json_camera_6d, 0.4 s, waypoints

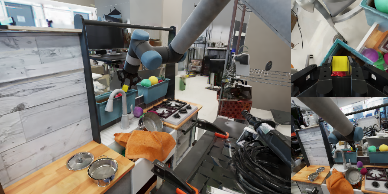R -106 -63 896, -30 72 63, 94 32 8, 27. Camera 550, 0 -94 -34
{"arm": {"position": [-0.106, -0.063, 0.896], "rotation": [0.145, -0.620, 0.771, 0.943, 0.322, 0.081], "gripper": 0.027}}

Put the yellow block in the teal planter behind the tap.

{"arm": {"position": [-0.111, -0.045, 0.904], "rotation": [0.129, -0.579, 0.805, 0.960, 0.277, 0.045], "gripper": 0.004}}
